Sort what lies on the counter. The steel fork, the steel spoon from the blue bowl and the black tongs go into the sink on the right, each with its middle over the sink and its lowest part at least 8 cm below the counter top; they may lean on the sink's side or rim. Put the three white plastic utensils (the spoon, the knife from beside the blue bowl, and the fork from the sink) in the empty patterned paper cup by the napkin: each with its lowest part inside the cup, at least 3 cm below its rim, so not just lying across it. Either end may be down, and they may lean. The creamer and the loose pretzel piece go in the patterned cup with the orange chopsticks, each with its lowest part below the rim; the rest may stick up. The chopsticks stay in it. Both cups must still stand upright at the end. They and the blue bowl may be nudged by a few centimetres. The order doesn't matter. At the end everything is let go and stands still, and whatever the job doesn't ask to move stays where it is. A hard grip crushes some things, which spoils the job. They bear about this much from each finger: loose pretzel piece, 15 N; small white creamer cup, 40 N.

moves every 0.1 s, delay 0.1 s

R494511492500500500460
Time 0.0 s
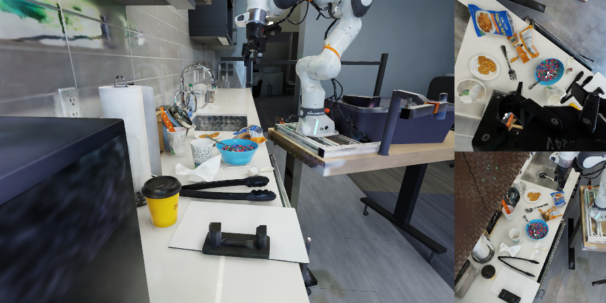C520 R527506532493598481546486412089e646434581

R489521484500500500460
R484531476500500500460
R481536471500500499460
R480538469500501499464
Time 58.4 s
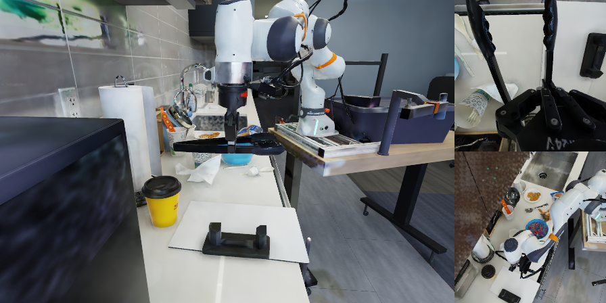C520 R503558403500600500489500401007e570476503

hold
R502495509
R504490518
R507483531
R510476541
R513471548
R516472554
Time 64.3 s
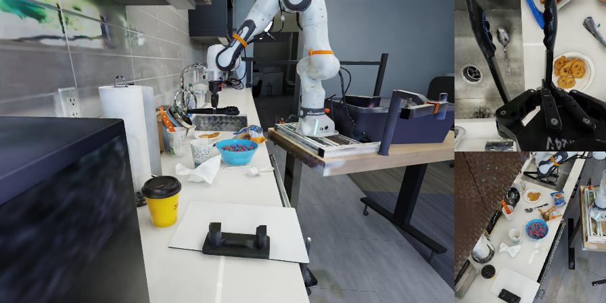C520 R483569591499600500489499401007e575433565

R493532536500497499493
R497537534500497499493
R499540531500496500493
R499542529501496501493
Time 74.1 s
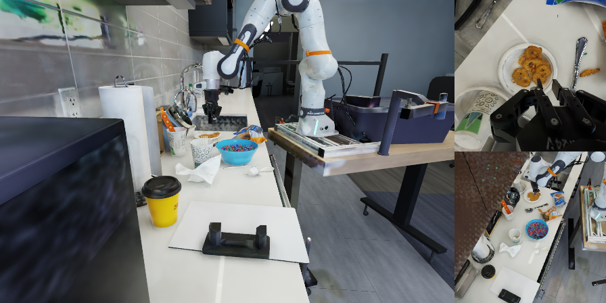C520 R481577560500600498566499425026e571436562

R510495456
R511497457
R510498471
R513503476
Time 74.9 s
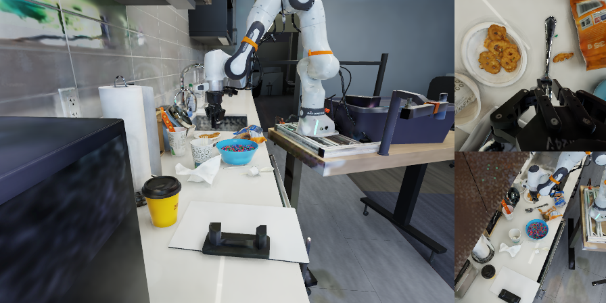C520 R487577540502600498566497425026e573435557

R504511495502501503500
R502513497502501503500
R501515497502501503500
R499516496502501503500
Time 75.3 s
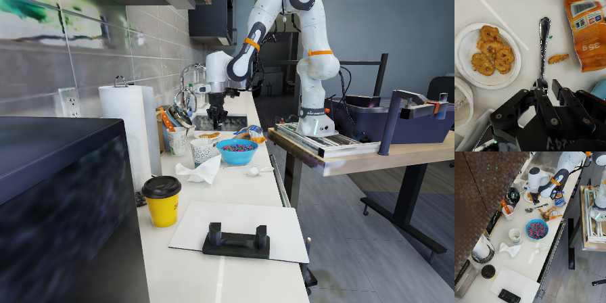C520 R489579538503600499566497425026e573435556

R498517495502502503500
R498518495502502503500
R498517495502502503500
R497514496501501503500
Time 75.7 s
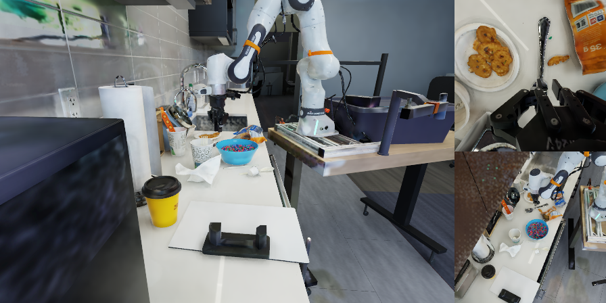C520 R490581538503600499566497425026e572436556

R497511496501501503500
R496508496501502503500
R496507497501502503500
R496507497501502503500
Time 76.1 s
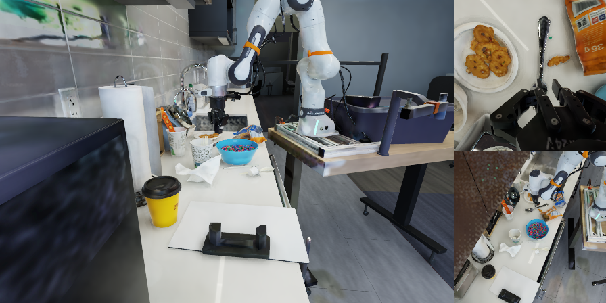C520 R490583538503600499566497425026e571436555

R496507497501502503500
R497507497
R499506498
R499503500
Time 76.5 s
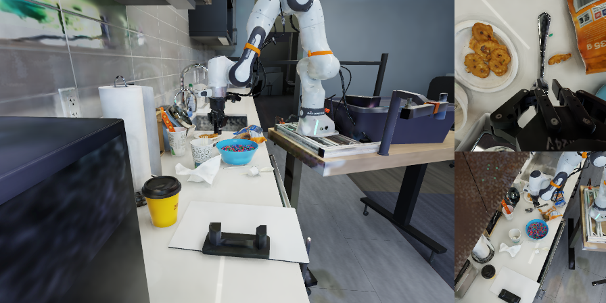C520 R490584537500600499565499424026e570437555

hold
R499499502
R499498502
R499498502
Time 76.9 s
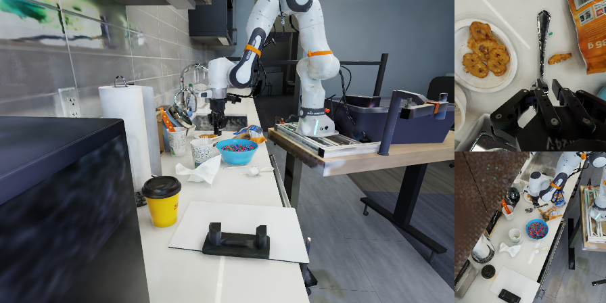C520 R490585536500600499565500424026e570437554

R499498502
hold
hold
hold
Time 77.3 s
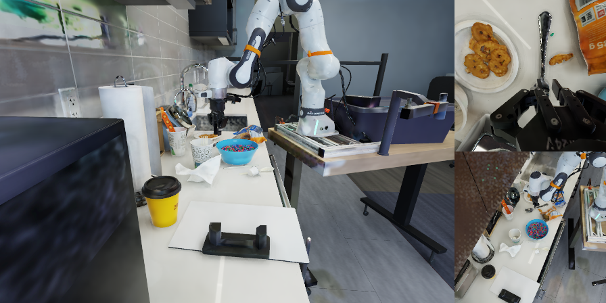C520 R489585537500600500564500423026e569437554

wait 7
R502509501500498500500
R503516502
R503519503500497499500
R502524503
R501525502
R499524501
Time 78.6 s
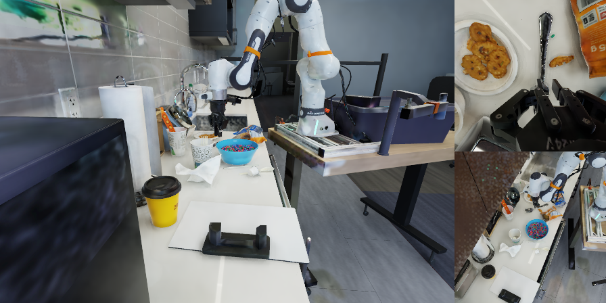C520 R490587537501600500565500424026e568438554

R498522501
R497520500
R497516499
R496514499
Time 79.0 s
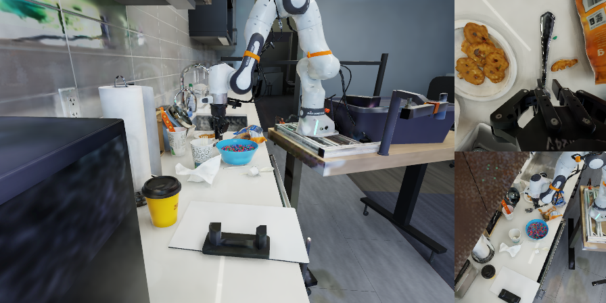C520 R491591538501600501566500425026e566440553

R496513499
R496513498
R496513498
R496513498
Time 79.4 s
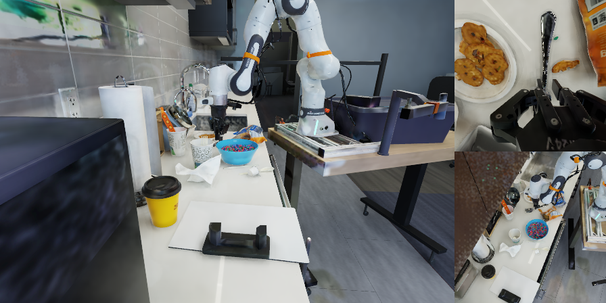C520 R491593538501600501566500425026e565441553

R496513498
R496512498
R496511498
R496510498
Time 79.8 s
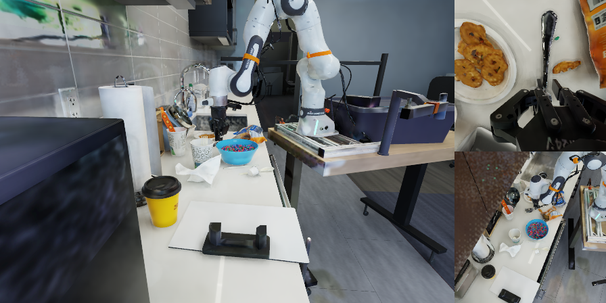C520 R491594538501600501566500425026e564441553

R496509498
R496508498
R497506498
R498504498
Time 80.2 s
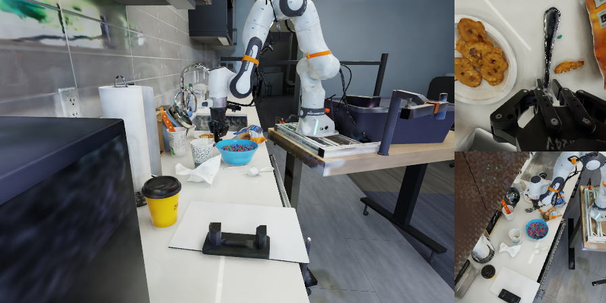C520 R490596538500600501567500425026e563442552

hold
hold
R501498500
R501498500
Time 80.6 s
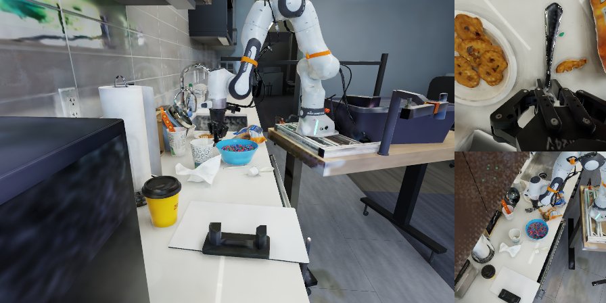C520 R490597538500600500567499425026e561443552

R501498500
R501498500
R501498500
R501498500
R501498500
R501498500
R501498500500500500474
R501498500500500500474
R501498500500500500477
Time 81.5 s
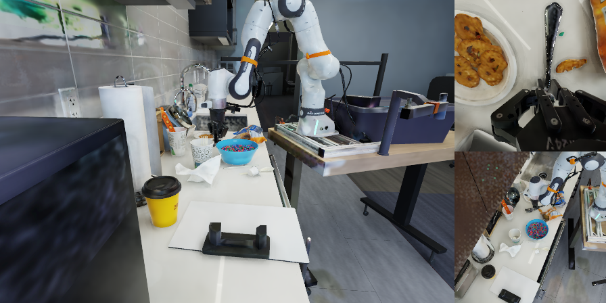C520 R489597538500600500566499425023e561443552

R501498500500500500487
R502498500500500500491
R502498500500500500491
R502484501500500500491
R502470501
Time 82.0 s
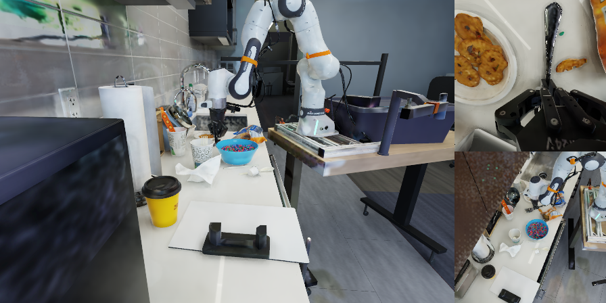C520 R489596537500600500566500425010e561443552

R502463510
R503460519
R503468534
R503478544
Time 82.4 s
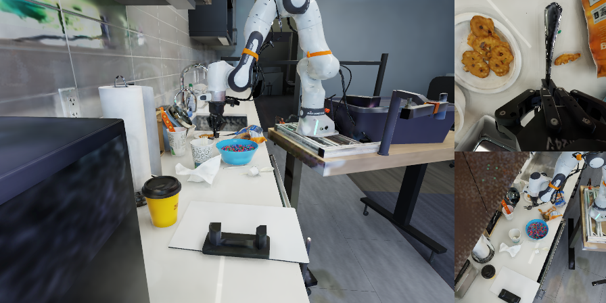C520 R487587539499600499566500425010e567439555

R503488550
R504494551
R504497550
R503498548
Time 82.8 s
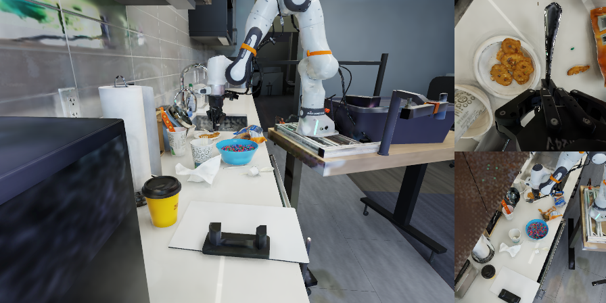C520 R487582553498600499566500425010e570436560

R503498547
R502498547
R502498547
R501498547500501498491
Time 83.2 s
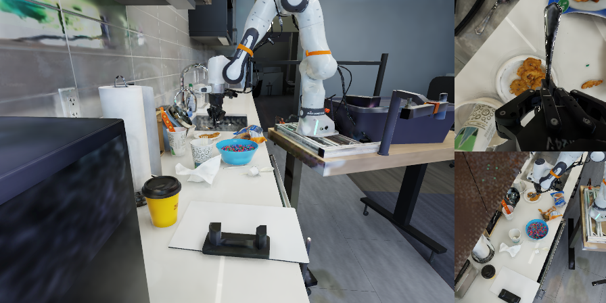C520 R486582565498600500566501425010e570436563

R500499547500504498491
R499500546500507498491
R499502546500510498491
R498505546500512498491
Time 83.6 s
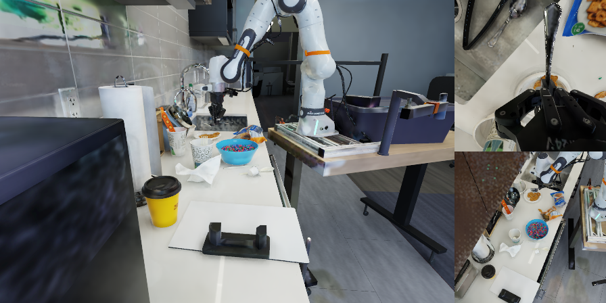C520 R487582581498600500562501422010e570436567

R498510547500513498491
R498514547500514497491
R498519547500515497491
R498522547500516497491
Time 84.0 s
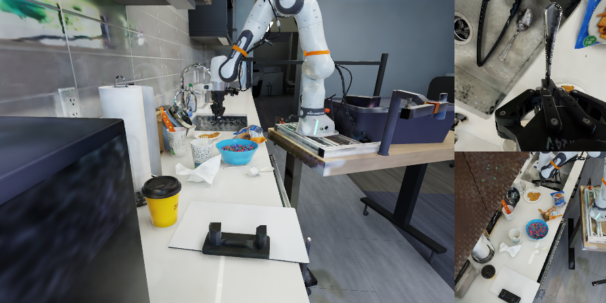C520 R488582594498600500551501414010e569437571

R499526546500517497491
R499528546500517497491
R500532544501518498491
R500534543501518498491
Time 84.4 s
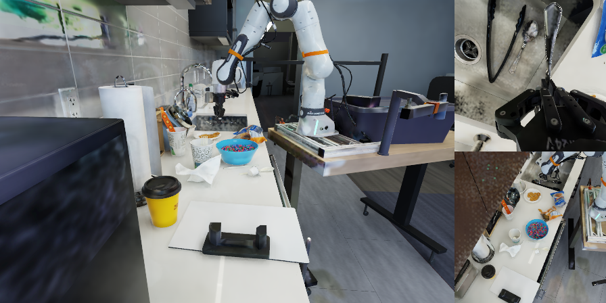C520 R489586606499600499539499408010e566439574

R500537542502518499491
R500539541502518499491
R500541541502518499491
R501542541502518499491
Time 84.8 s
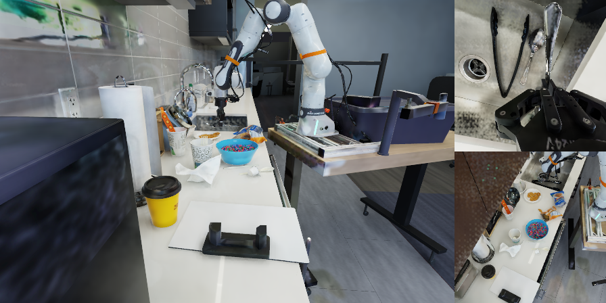C520 R492595618500600498521498402010e560445579

R501544540502517499491
R501545539502516499491
R500546537502515499491
R499547535502514500491
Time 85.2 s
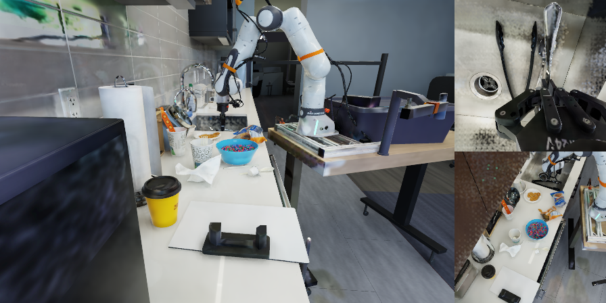C520 R495604628500600499506499400010e554452584

R499549532501511500491
R499551530501507500491
R499553528501504500491
R499552527
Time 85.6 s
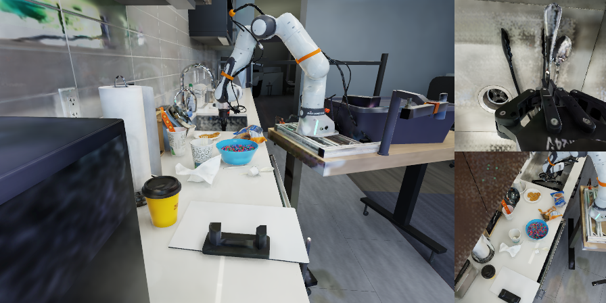C520 R497615636501600499496499400010e549460590

R497542520
R496539516
R495535512
R494533510
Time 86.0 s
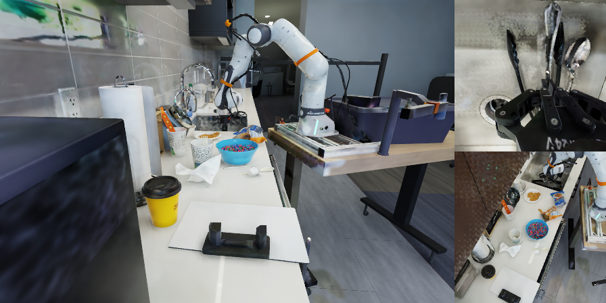C520 R498625641501600499495499400010e546468596

R495530509
R496528508
R496525506
R497523505
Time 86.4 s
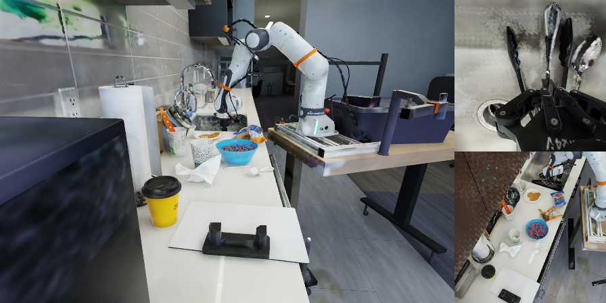C520 R498631642501600499495499400010e544473598

R497522505
R497521505
R497521505
R497520505
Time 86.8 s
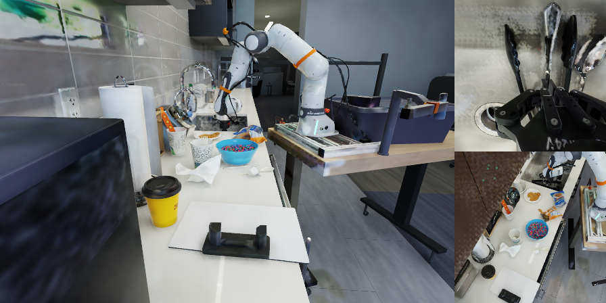C520 R498634642501600499495499400010e543475598

R498517505
R498515505
R498513505
R498512504
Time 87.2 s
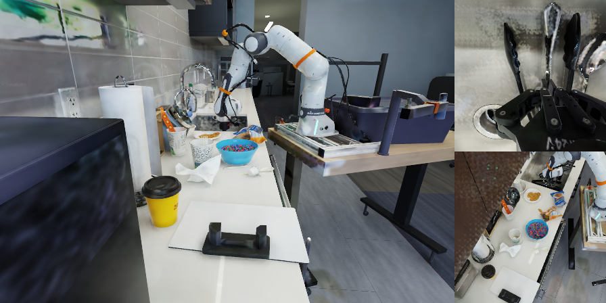C520 R497636643501600499495499400010e543477599

R498511504
R498511504
R499510503
R499508503
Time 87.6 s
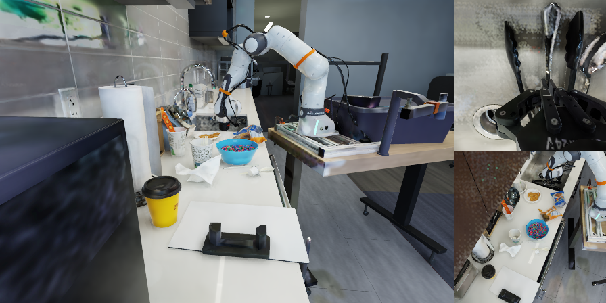C520 R497637643500600499495499400010e543478599

R499505502
hold
hold
R500498499
